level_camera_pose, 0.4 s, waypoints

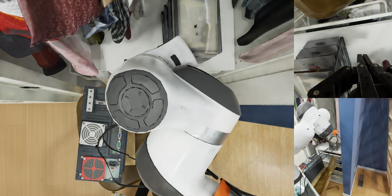R 61 562 93, 16 95 27, -98 11 19, 6. Camera 731, 8 100 2, 100 -8 0
R515641273516595527402511519006

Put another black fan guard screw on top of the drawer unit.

R529635288519593531403512521000
